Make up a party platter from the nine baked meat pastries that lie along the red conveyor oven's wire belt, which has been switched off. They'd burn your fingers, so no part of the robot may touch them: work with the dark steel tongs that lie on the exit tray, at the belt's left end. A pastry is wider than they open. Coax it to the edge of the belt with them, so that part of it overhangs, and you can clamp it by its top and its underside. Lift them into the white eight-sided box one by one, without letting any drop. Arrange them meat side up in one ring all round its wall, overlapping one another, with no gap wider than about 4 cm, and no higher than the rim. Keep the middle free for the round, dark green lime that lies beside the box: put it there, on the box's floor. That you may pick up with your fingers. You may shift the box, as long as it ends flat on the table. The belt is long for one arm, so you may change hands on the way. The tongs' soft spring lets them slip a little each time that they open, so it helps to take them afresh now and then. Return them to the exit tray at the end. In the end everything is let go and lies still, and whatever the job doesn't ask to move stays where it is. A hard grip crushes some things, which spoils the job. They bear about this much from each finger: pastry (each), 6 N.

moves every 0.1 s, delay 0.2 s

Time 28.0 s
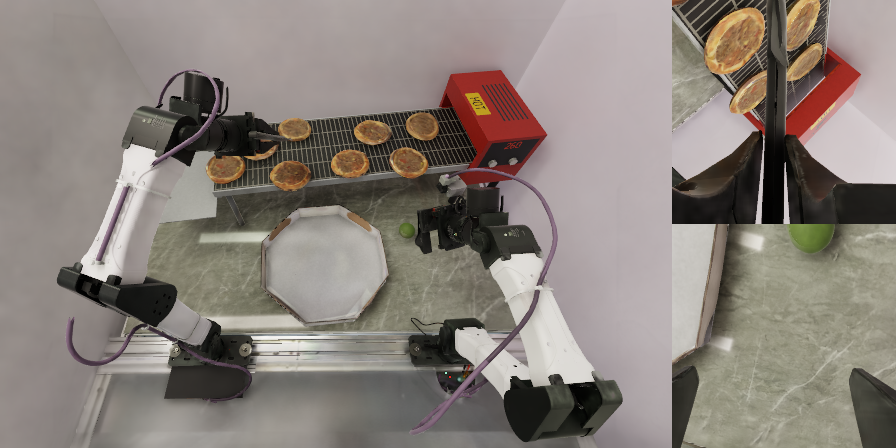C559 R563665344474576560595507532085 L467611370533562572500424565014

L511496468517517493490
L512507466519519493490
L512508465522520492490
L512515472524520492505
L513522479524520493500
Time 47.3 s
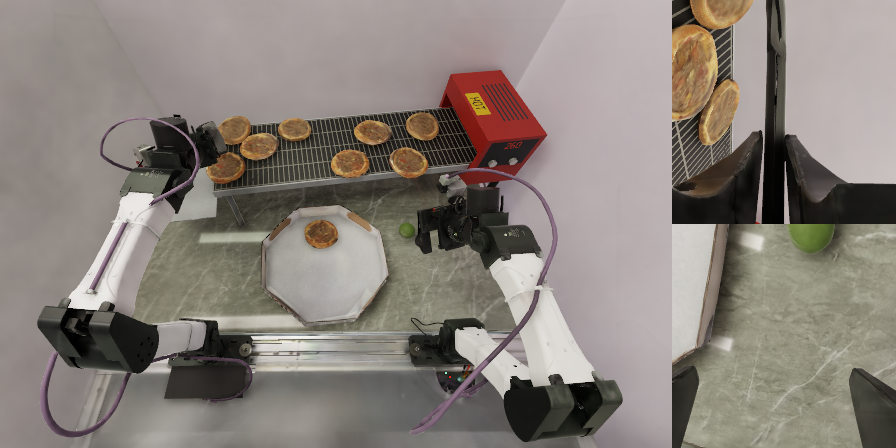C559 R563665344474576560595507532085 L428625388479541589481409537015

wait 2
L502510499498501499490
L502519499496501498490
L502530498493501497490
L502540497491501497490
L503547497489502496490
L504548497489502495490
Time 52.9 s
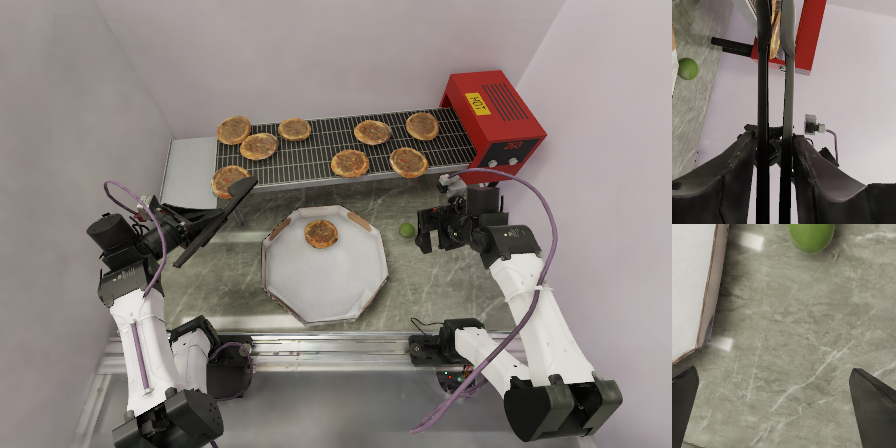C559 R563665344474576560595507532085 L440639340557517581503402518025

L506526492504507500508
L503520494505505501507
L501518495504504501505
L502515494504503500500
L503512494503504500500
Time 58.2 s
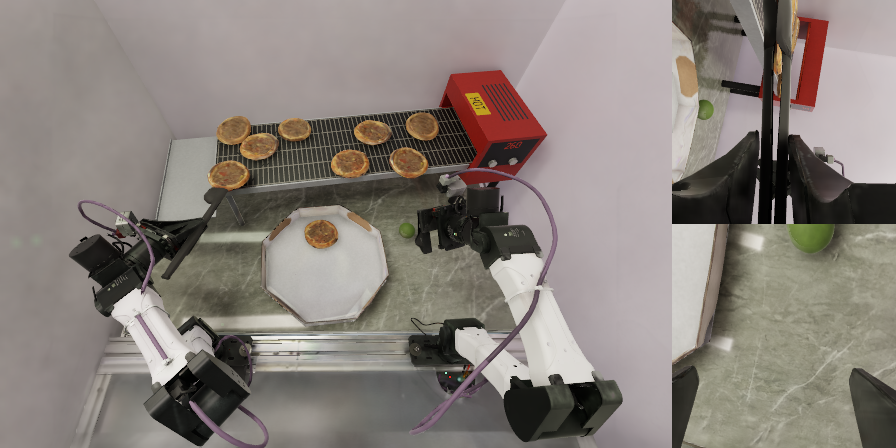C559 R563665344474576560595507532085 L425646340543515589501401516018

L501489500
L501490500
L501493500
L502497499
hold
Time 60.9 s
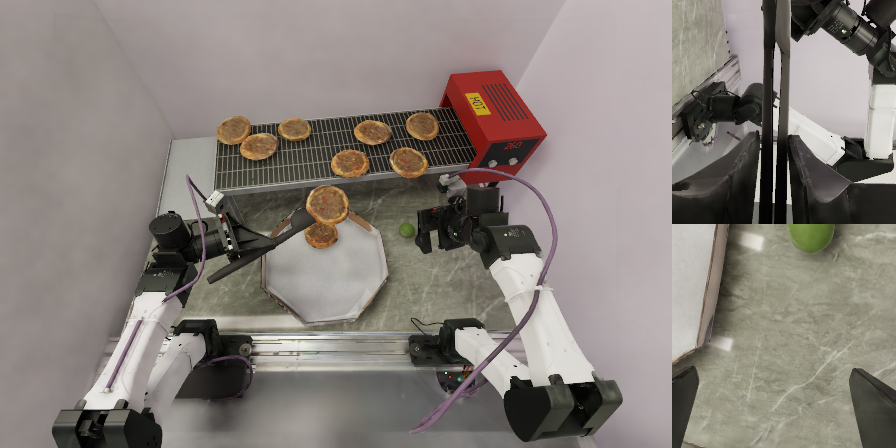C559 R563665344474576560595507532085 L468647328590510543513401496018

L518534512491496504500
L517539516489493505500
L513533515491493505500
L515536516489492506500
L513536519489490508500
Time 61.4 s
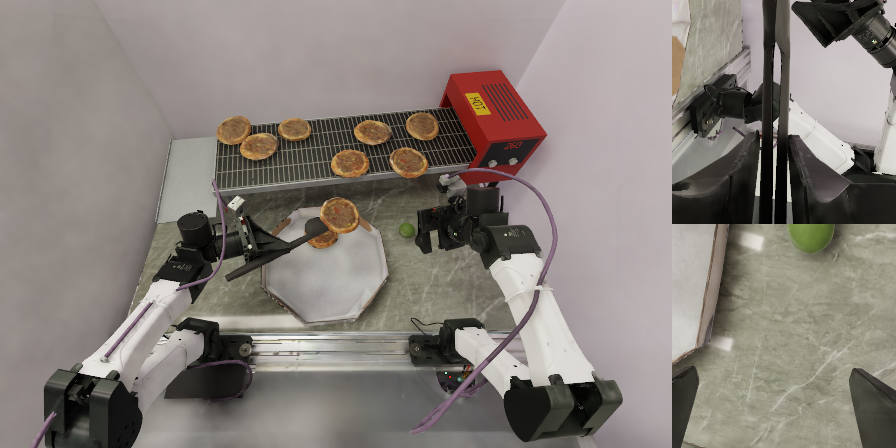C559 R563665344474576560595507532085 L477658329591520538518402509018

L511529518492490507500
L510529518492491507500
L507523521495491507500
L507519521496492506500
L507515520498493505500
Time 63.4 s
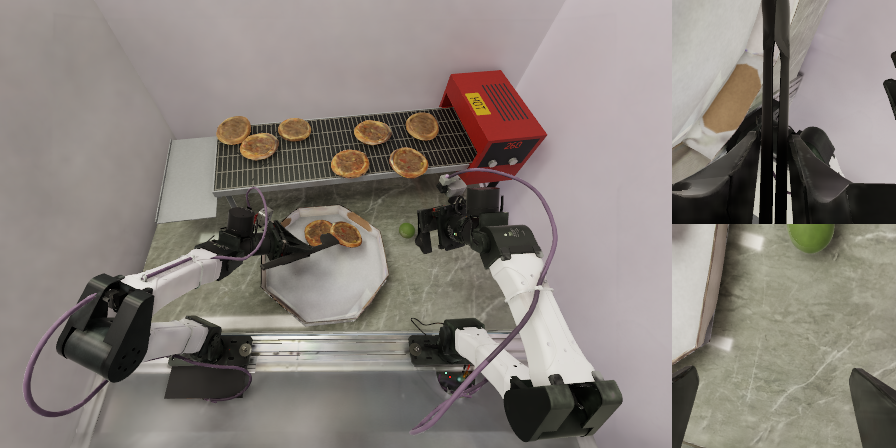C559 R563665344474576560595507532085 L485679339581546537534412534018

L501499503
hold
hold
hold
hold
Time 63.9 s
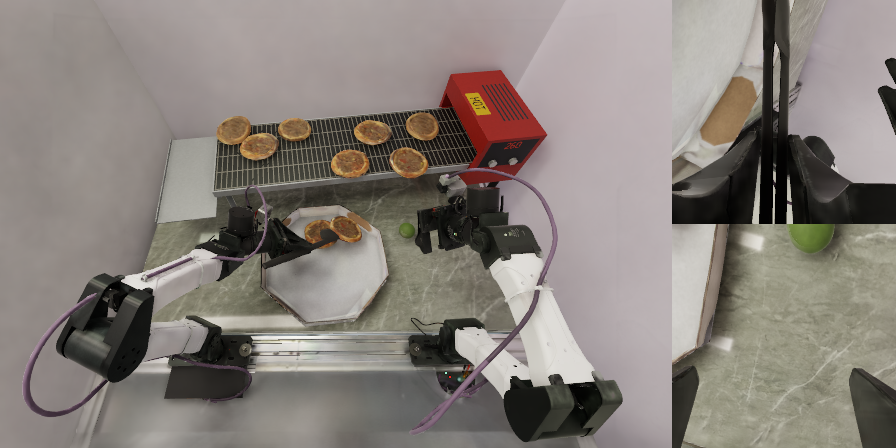C559 R563665344474576560595507532085 L485678340580545540534411531018

hold
L501504501
L503508504
L504511506
L505511507
L504508505501500500514
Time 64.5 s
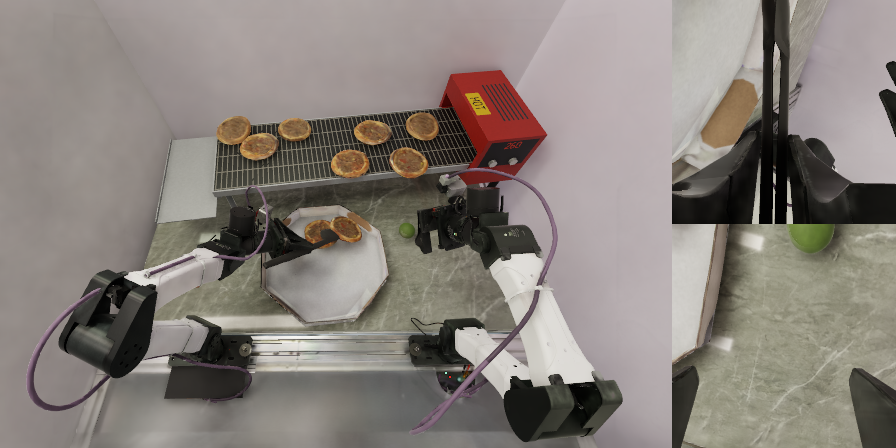C559 R563665344474576560595507532085 L486681341580546539534412533018

L503505503501500499513
L498502499501500499510
L493503495
L488504490
L484506484
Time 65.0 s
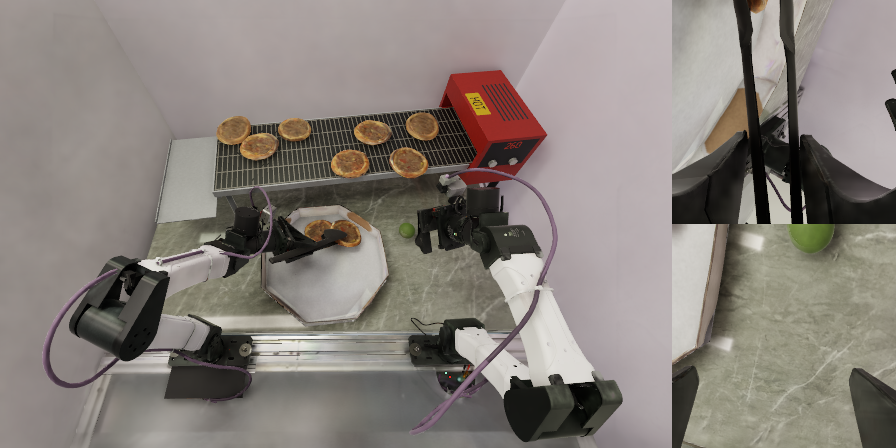C559 R563665344474576560595507532085 L487682343580545539534412532031

L480505480
L478505478
L478506476
L477507473497502502500
L477502471498503500500
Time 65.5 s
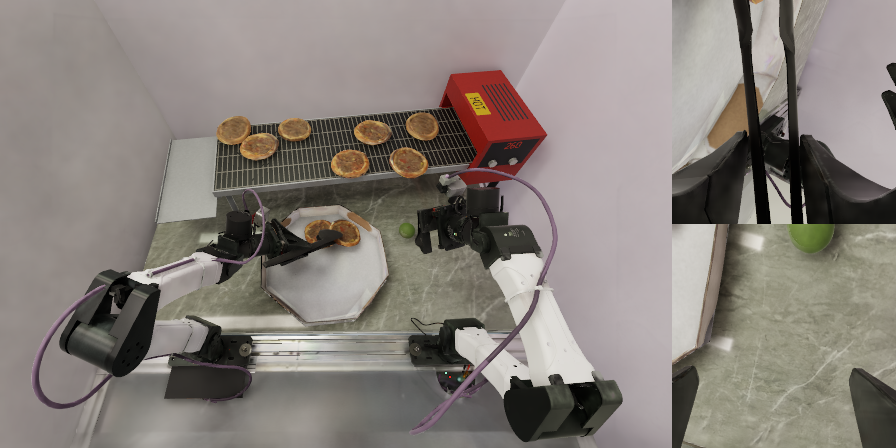C559 R563665344474576560595507532085 L483681340580542542532410530031

L478497471499503499500
L483486476500503496489
L488479481500503495489
L492467492498501497486
L495454502496498499493
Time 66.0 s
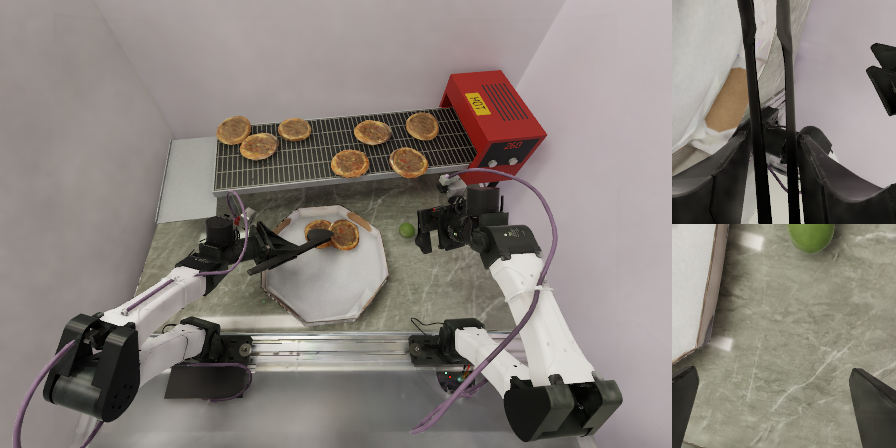C559 R563665344474576560595507532085 L476673335582536546528407524021

L496439511496495501490
L495434514495493502494
L490440513491490504492
L487447513487487506492
L482453516483483508487
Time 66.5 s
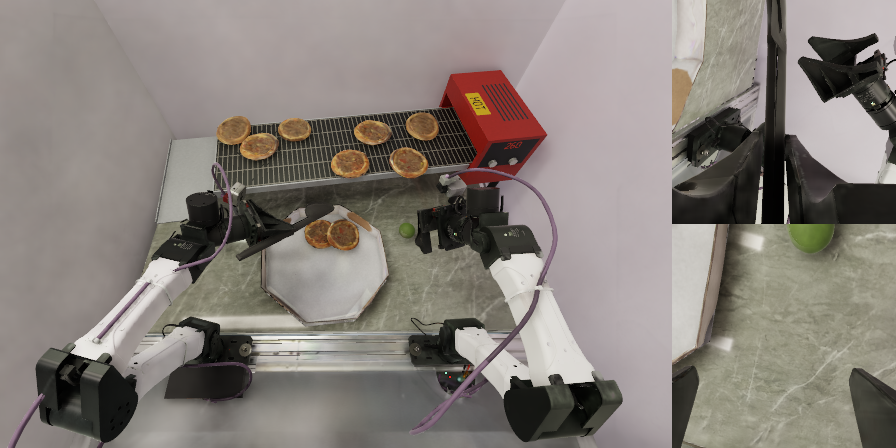C559 R563665344474576560595507532085 L476645341581530551525405518014

L479457520480480509490
L474465527478477510490
L470473533477475511490
L469490537477475510490
L470502536478477509490
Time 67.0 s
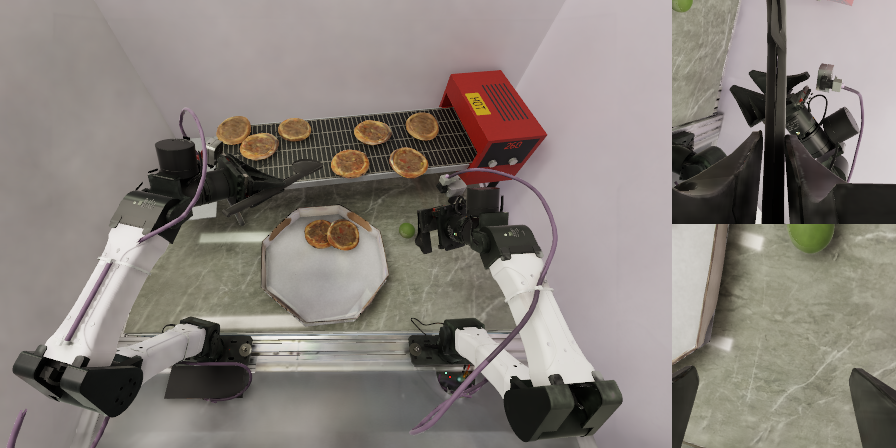C559 R563665344474576560595507532085 L472617352568539562525408530014

L472510532480480508490
L473511532483482506490
L474508534486483505490
L475508534488484504490
L475509536489485504490
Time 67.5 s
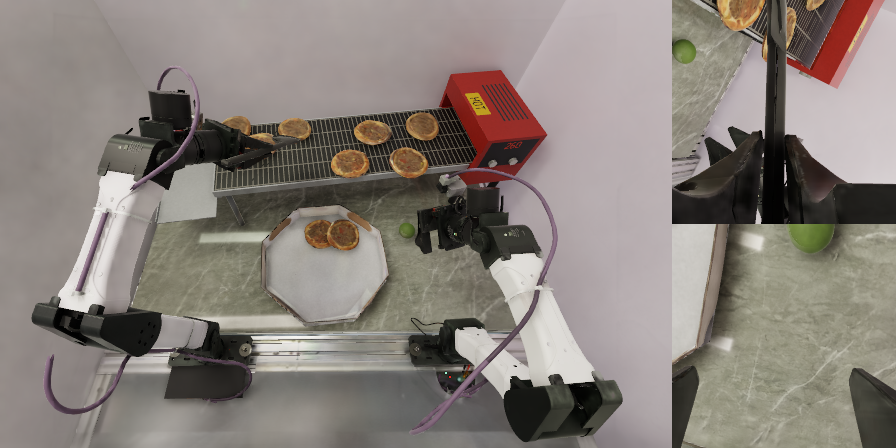C559 R563665344474576560595507532085 L465613368550553568522416549014

L475511537490485503490
L474511537491486502490
L473512538492486501490
L473512538493487500490
L473512538494487500490
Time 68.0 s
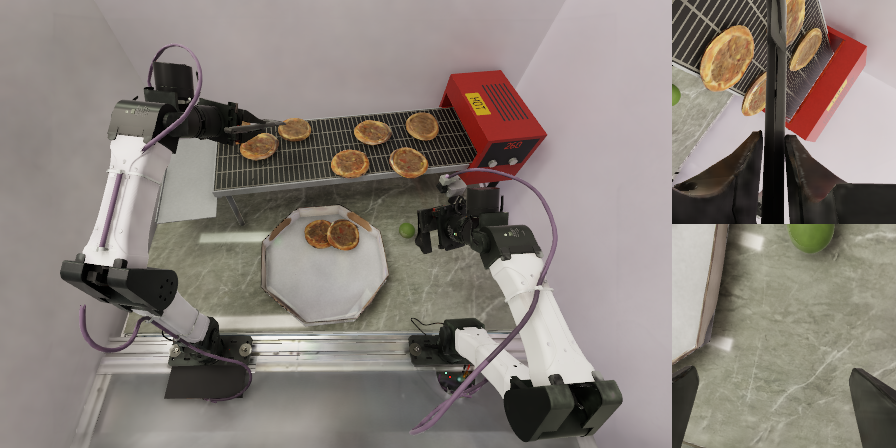C559 R563665344474576560595507532085 L459613385539558572515419557014

L479511524494491500490
L480510520495492500490
L481509516495493500490
L480507518496492499490
L481509518496492499490
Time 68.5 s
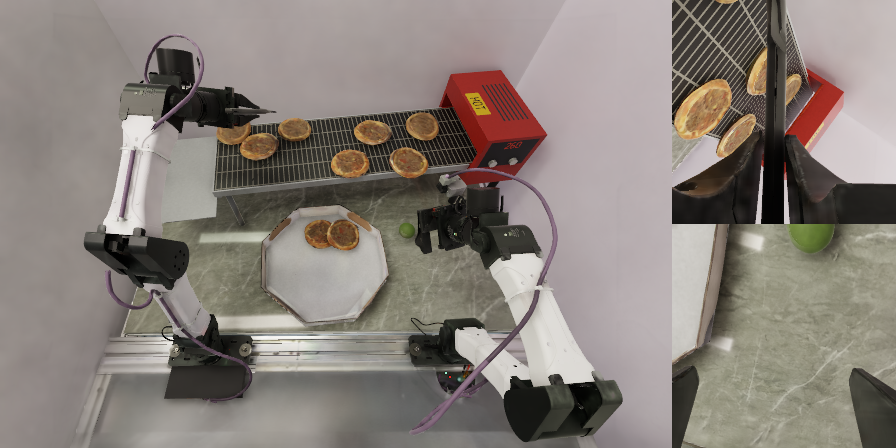C559 R563665344474576560595507532085 L454615398533559574509420560014

L482512514495493500490
L485510508496495500490
L486507506497495500490
L486507505497495500490
L486506507497496500490
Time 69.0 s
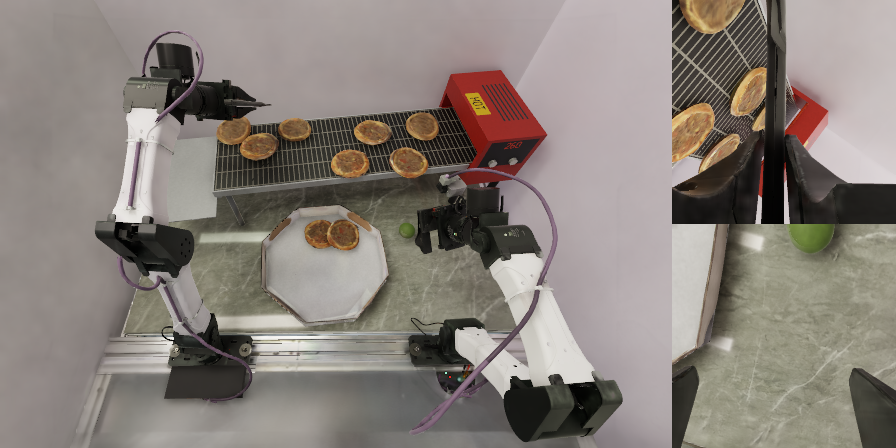C559 R563665344474576560595507532085 L451616404530559575505420560014

L486507509497496500490
L486507509497496500490
L486509505496496500490
L488508501496496501490
L489507499496497501490
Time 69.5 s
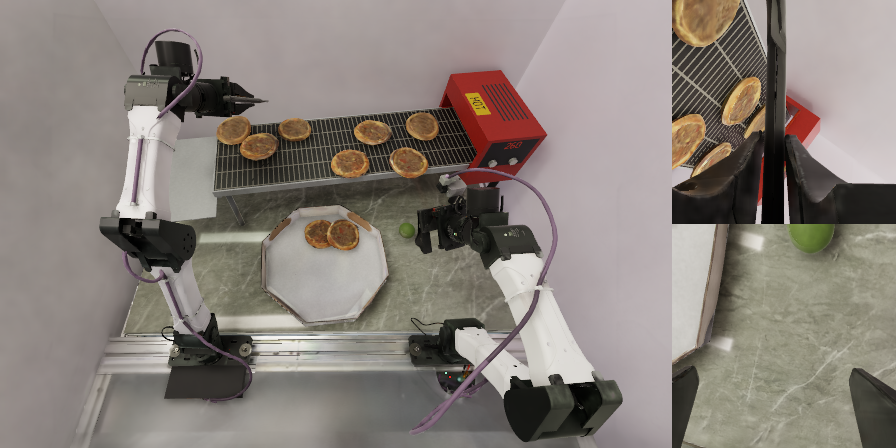C559 R563665344474576560595507532085 L449616408529558576503420560014

L490506498496497501490
L490507498496497501490
L490508497496497501490
L490509497495497501490
L491509497496497501490
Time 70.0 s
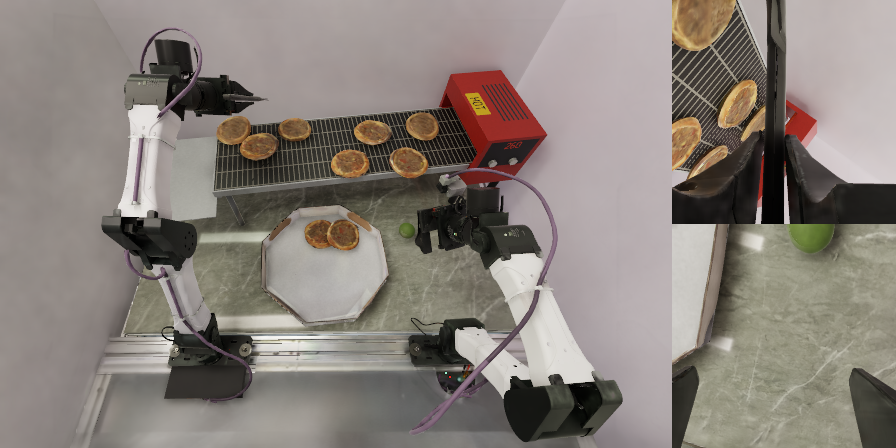C559 R563665344474576560595507532085 L449616408528557577502420559014

L493507497496498500490
L497504499
L499503498
L501502499
hold
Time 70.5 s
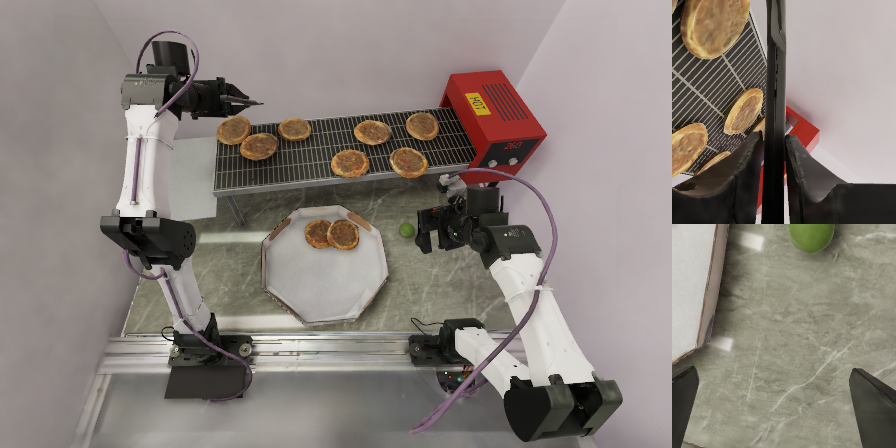C559 R563665344474576560595507532085 L446618407526561575501422563015

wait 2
L501508502498501500490
L501517502495501500490
L501525503492501500490
L501534504489501501490
L501539504488501501490
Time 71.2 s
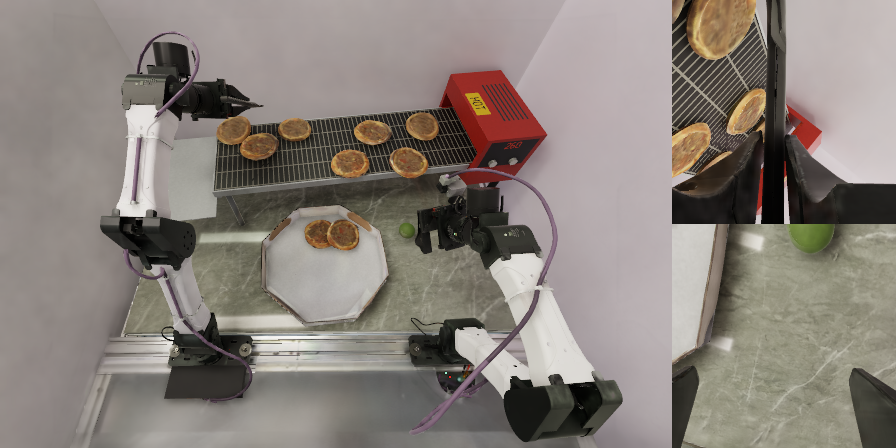C559 R563665344474576560595507532085 L446620408526562574501423564015

L501540503487501501490
L501534500489501500490
L501529499490501500490
L501526497491501500490
L501524497491501500490
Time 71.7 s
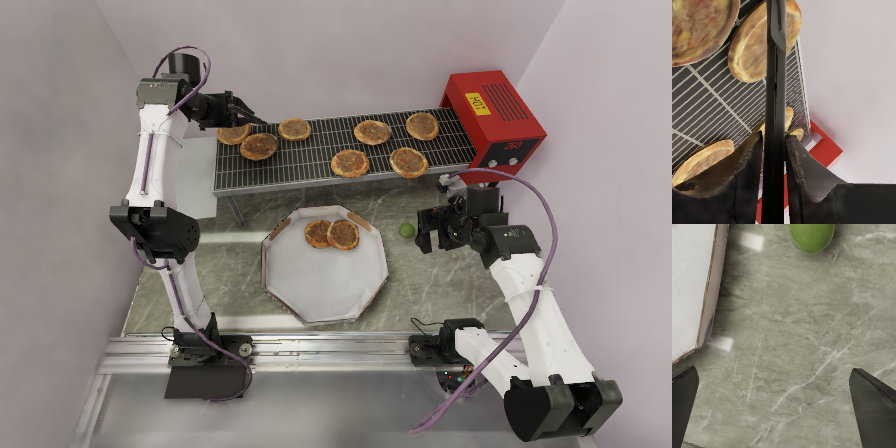C559 R563665344474576560595507532085 L446632409526572565501433574015

L501519492491501501490
L501518487490501501490
L500517482488501501490
L500517477487501501490
L500518470485501501490
L500520465483501501490
L500519457482501501490
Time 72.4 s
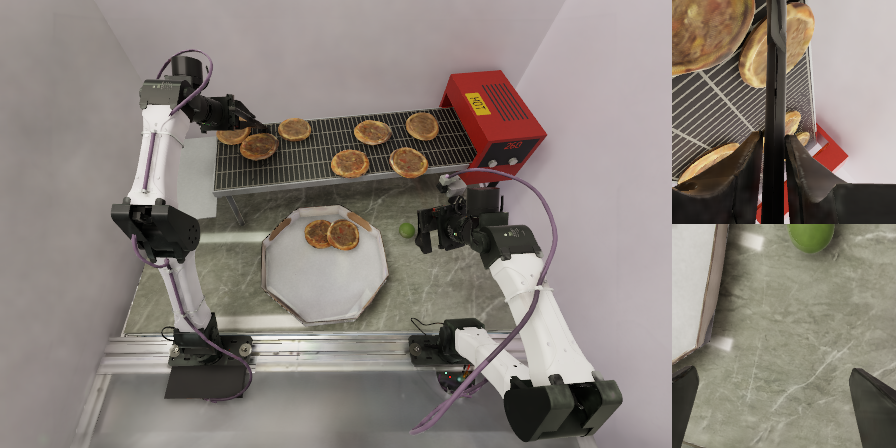C559 R563665344474576560595507532085 L446633409526572564501434575014

L499519449481501501490
L499518444481501501490
L499518443481501501490
L498518444482500501490
L498517445482500501490
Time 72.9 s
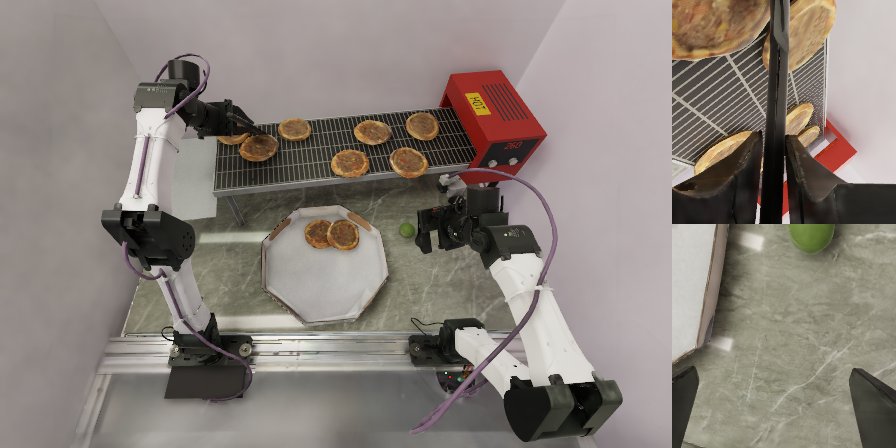C559 R563665344474576560595507532085 L446633401526575561501437578015

L498518444483500501490
L498518445483501501490
L497518445484501501490
L497516443485501501490
L498514447487501501490
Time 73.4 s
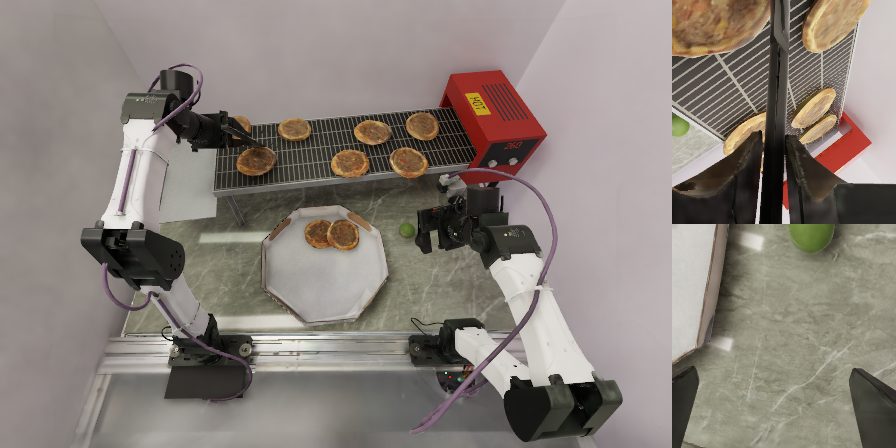C559 R563665344474576560595507532085 L446632389526577558501440580015

L498510449489501502490
L499509457490501502490
L499510464491501502490
L499511471492501501490
L499510474492501501490
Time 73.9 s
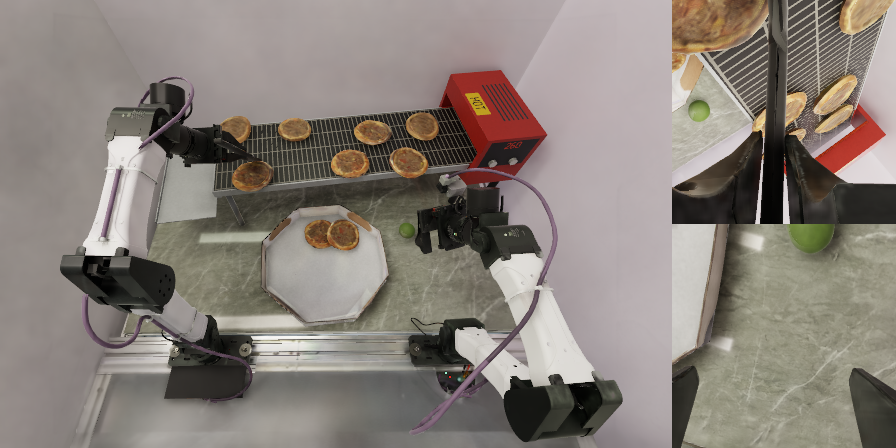C559 R563665344474576560595507532085 L446631378526578556501442581014

L499510477492501501490
L500510480492501501490
L500505482494501501490
L500499484496501501490
L500492489499501501490
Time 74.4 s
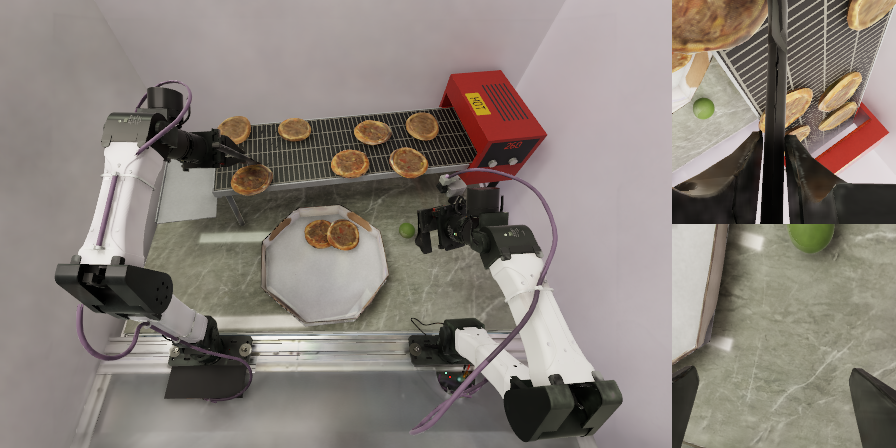C559 R563665344474576560595507532085 L446631376526578556501441581014

L500484493503501501490
L500471494508501501490
L500460495514501501490
L500449485520502499490
L500441473525503497490
L501442462527505494490
L502452457526508492490
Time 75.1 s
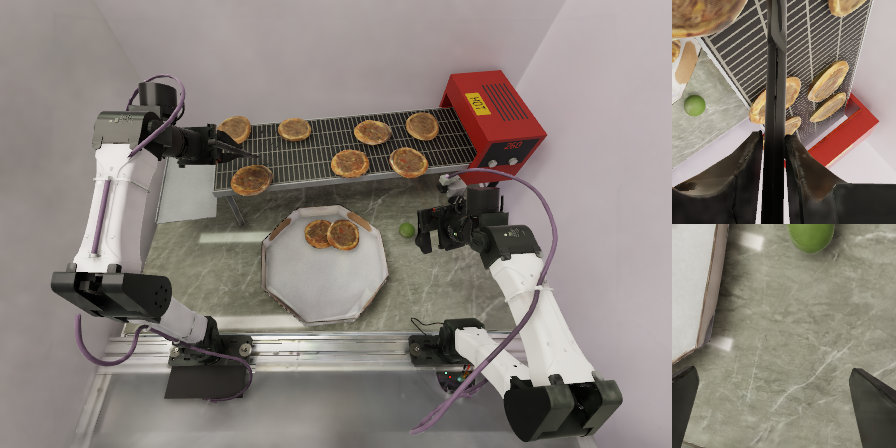C559 R563665344474576560595507532085 L445622373526571565500433574014

L505467465520509493490
L508478468520513493490
L510483468522515493490
L511495466524518493490
L513496463527520493490
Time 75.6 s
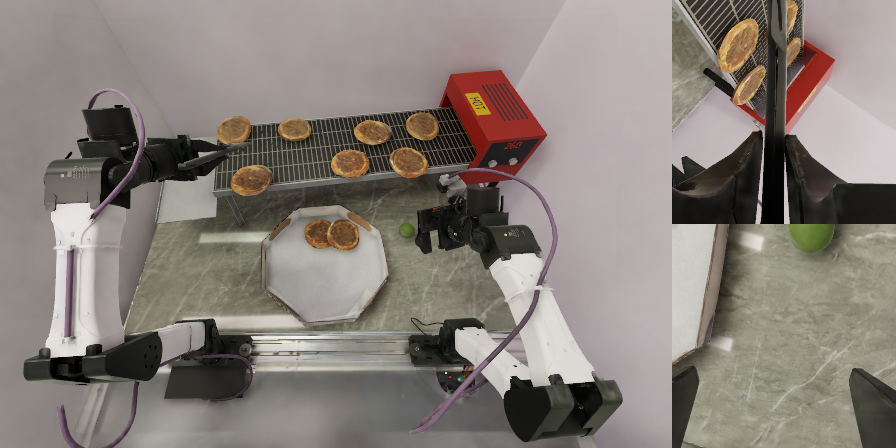C559 R563665344474576560595507532085 L444612357536551578496417556014

L515504468528521495505
L515513474527522497500
L513515481524520499500
L511518484522519501508
L510520485521518503500
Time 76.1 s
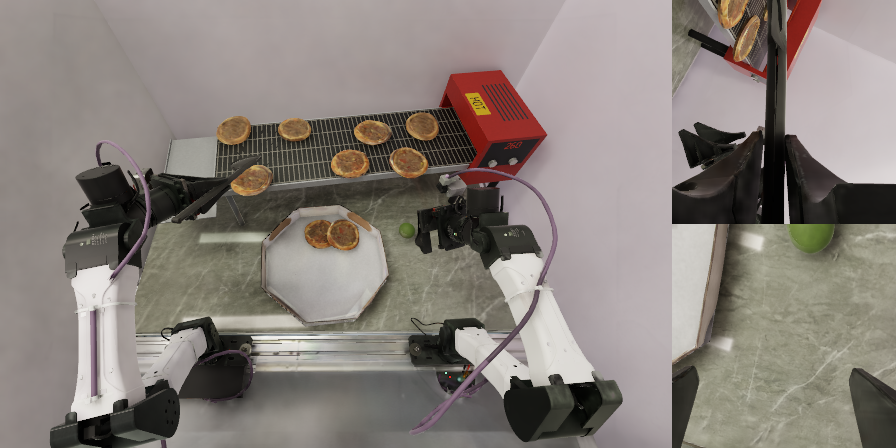C559 R563665344474576560595507532085 L446621345552530580494408538015

L509526483520517503500
L508517486516514503500
L508518485515513505514
L509520485515512506507
L508528484514511506500
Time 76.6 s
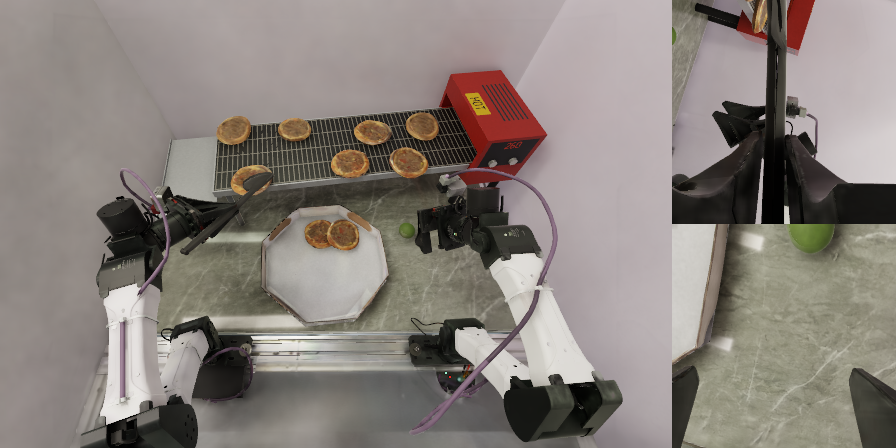C559 R563665344474576560595507532085 L448632340562519576498403525017

L506533488510509505506
L504527492509507504509
L503521496509506504507
L500519498507503503507
L499514499507502503507
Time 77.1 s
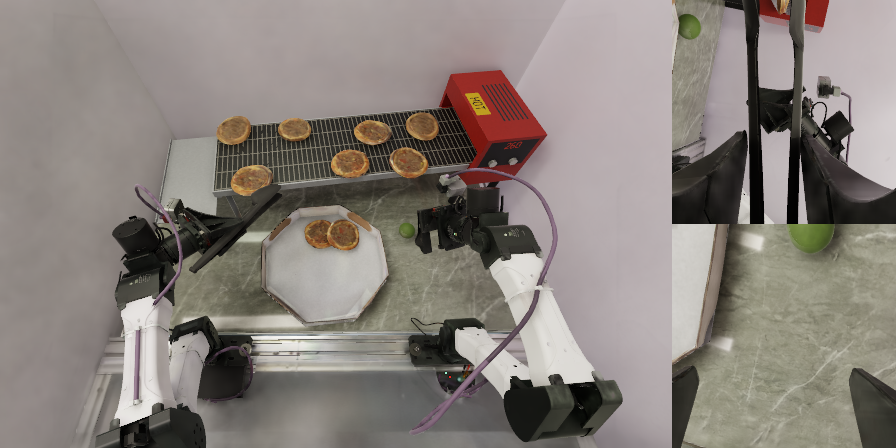C559 R563665344474576560595507532085 L449645337567516573503402519031

L498511499506501503505
L498509500506502502500
L499506499505502502500
L498505500504501502500
L498504500504501502500
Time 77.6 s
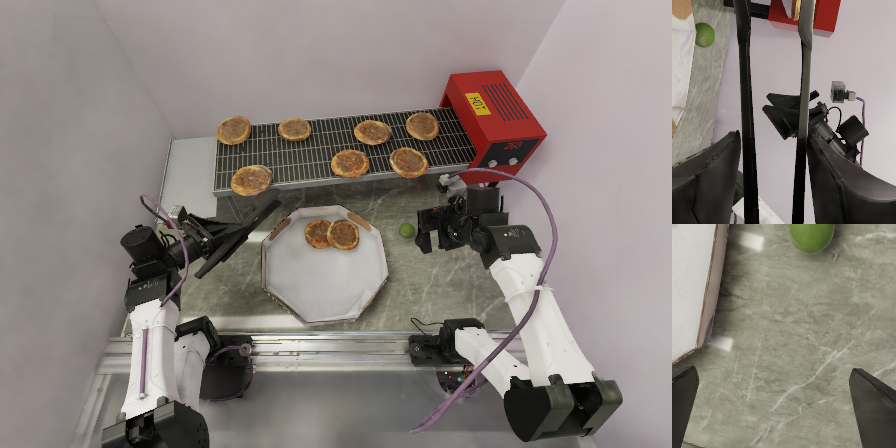C559 R563665344474576560595507532085 L448651337565515574504401517038

L497505500504500502500
L496507501503500501500
L497505500503501501500
L499502499503502501500
L501500498503502501500
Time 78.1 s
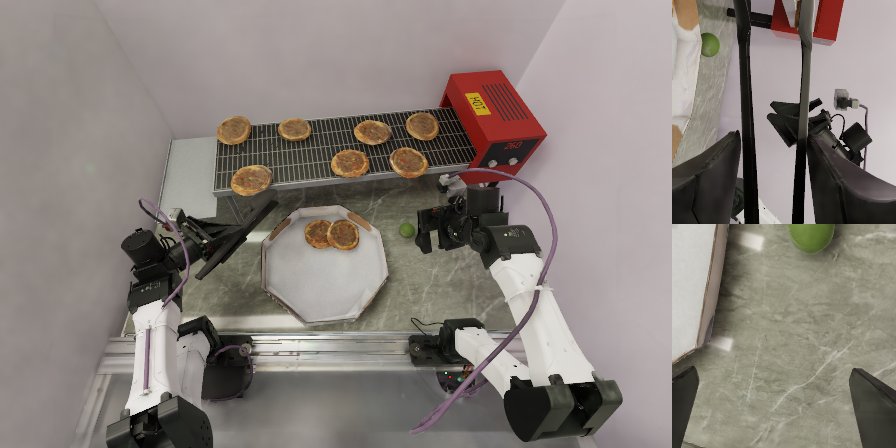C559 R563665344474576560595507532085 L446653338563515576504401516038

L502500498503503501500
L502500498502503501500
L502500498502503501500
L502500498502502501500
L501500498
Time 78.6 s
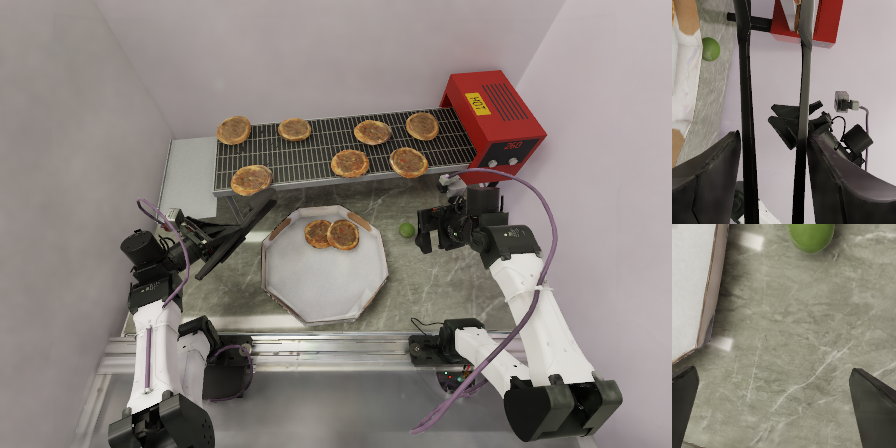C559 R563665344474576560595507532085 L446653338563514576504401515038

L501501499
hold
hold
hold
hold
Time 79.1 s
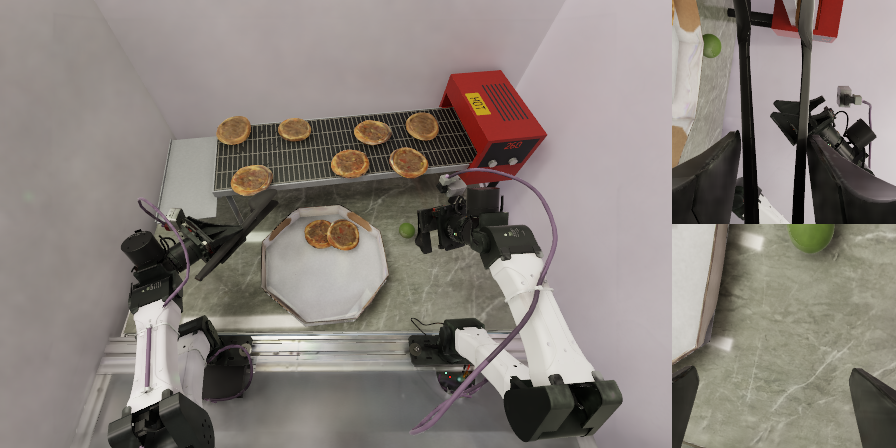C559 R563665344474576560595507532085 L446653338564513576505401513038

L495499501500498500500
L490499503499496500500
L482499506499493500500
L478499507499491500500
L477499507499490499500
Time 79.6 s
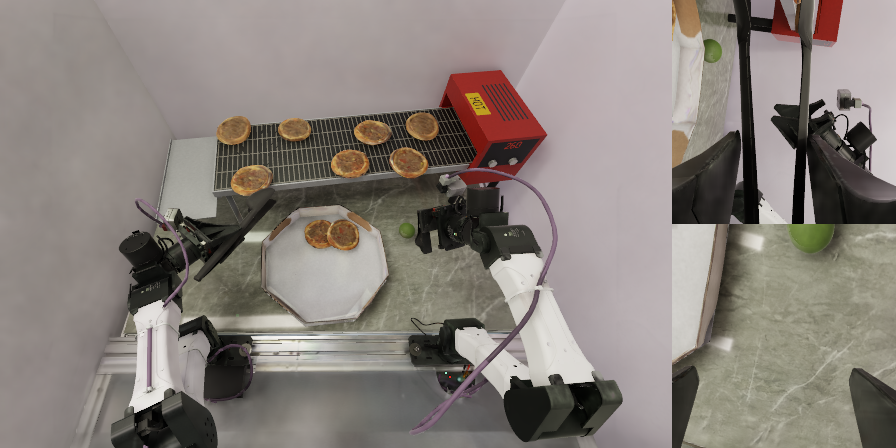C559 R563665344474576560595507532085 L443653339560513579505401512038

L479498507499491499500
L485497505499494499500
L489497505499496499500
L494497503
L497496502
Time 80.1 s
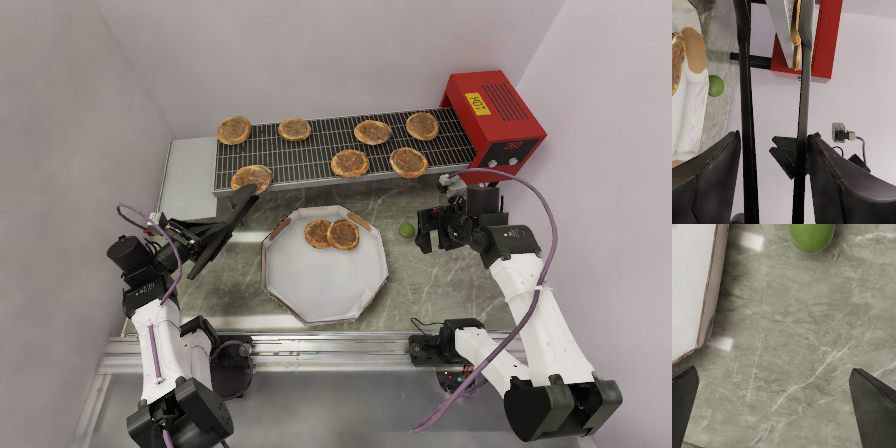C559 R563665344474576560595507532085 L436654341552513585503401514038

L498493501500499500488
L498492501500499500488
L499491501500499500478
L499490501500500500486
L499488501500500500490
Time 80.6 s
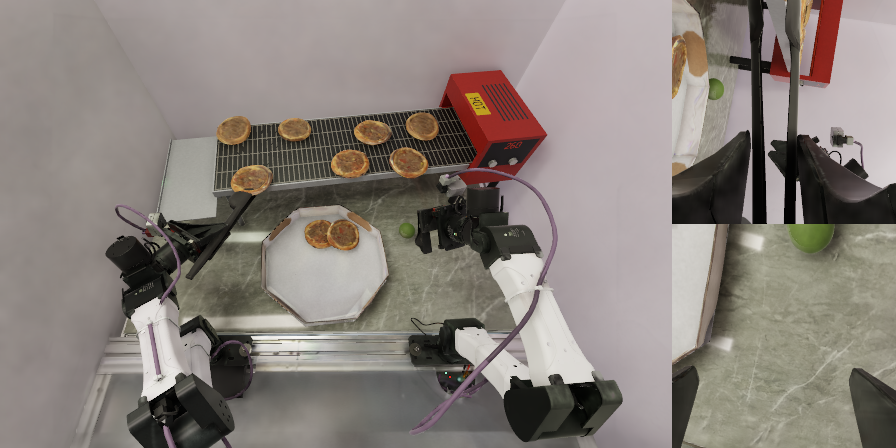C559 R563665344474576560595507532085 L436654341551514585503401514024

L498487502500499500495
L499487501500499500495
L499487501500499500495
L499482501499499499505
L498475502
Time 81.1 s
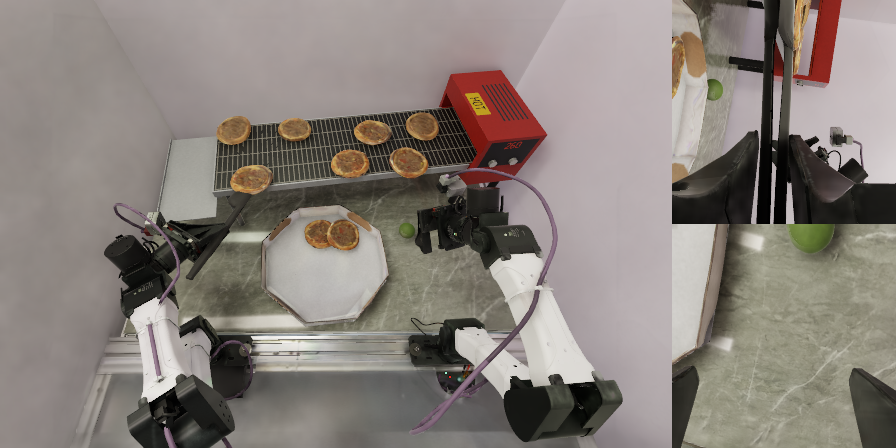C559 R563665344474576560595507532085 L436653341551513585503401514019

L498470502
L498468502
L499477501
L499485501
L499492501
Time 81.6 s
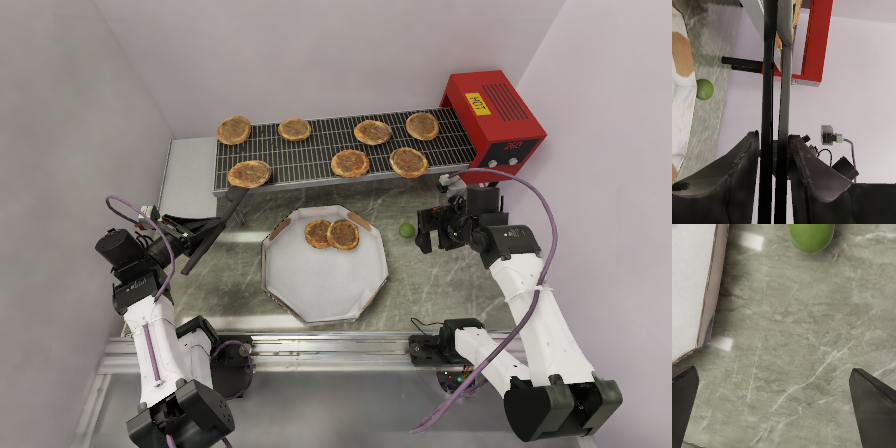C559 R563665344474576560595507532085 L436645341551513585504401513018

L499493501
L499492501
L499491501
L498492501
L498494501
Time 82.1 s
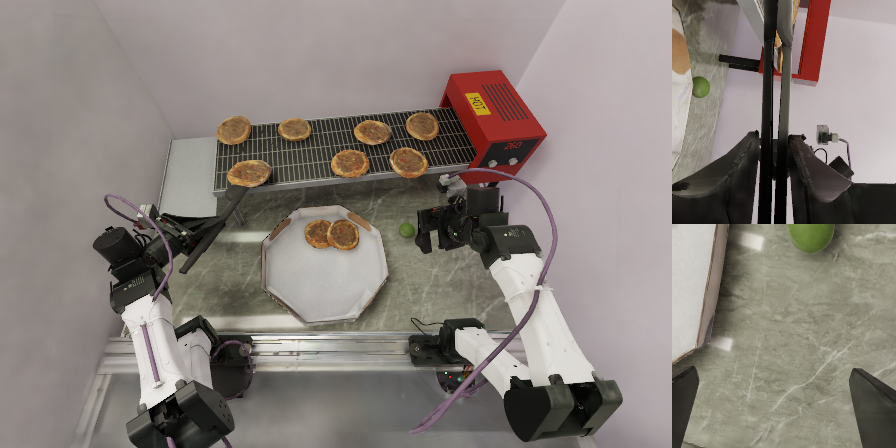C559 R563665344474576560595507532085 L436645341551514585503401514018

L499498501
hold
hold
hold
hold
